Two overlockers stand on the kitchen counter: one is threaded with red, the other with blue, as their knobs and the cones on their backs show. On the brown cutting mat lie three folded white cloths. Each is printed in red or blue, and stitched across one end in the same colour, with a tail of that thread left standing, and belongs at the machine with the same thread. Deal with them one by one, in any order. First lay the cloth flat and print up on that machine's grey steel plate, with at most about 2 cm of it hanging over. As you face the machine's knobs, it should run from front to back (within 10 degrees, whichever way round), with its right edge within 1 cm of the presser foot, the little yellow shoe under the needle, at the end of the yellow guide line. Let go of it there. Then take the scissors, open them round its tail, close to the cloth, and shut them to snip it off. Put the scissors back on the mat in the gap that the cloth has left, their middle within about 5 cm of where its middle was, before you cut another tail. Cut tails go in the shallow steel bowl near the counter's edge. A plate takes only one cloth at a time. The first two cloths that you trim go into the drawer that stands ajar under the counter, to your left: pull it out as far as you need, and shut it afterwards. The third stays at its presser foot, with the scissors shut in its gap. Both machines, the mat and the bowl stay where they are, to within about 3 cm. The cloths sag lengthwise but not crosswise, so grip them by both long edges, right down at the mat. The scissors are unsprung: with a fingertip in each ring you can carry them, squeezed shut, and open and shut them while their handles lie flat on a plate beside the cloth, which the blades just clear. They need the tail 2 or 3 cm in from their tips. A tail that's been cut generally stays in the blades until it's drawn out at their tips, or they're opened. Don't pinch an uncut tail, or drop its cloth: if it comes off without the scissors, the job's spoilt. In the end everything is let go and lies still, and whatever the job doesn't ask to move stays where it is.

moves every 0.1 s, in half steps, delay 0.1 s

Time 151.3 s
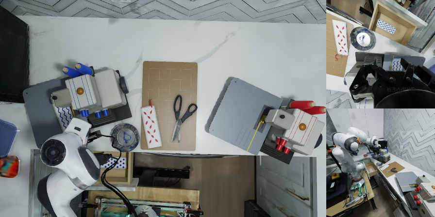C587 R420748232494600501407494465084e491661133

R370474576499500487500
R399484579499498487500
R424492582499498487500
R453498572499498487500
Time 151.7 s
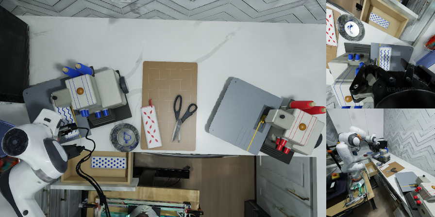C587 R401743240494600500407494464084e471661139

R472502557499500487500
R488504538500500488500
R499506524499502491500
R506506513497502492500
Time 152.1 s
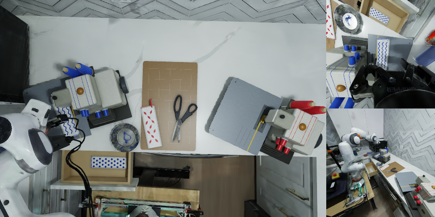C587 R395742247497600501407497462084e458663143

R508506509499502494500
R509508506499502494500
R509508506499502494500
R506510506499502494500
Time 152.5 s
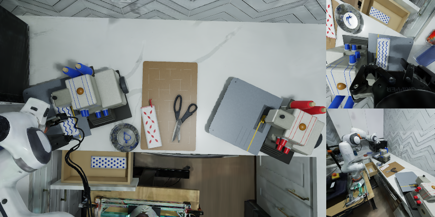C587 R395742248498600501407498462084e457663144

R503508505
R500504504
hold
hold
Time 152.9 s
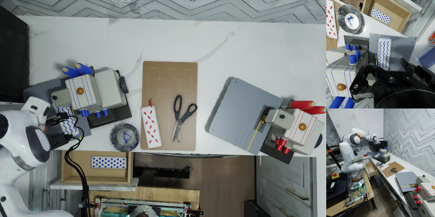C587 R396743249500600500407500463084e455664144

hold
hold
hold
R500500496
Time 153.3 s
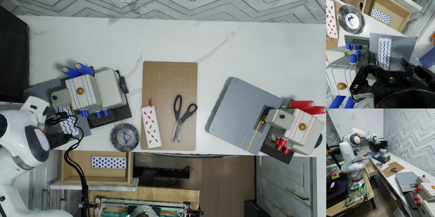C587 R396743249500600500407500463084e454664144

R500500496
R500500496
R500500496
R502522503
R503544512
R504580521500502500500
R506610532
R503616531
R501610525
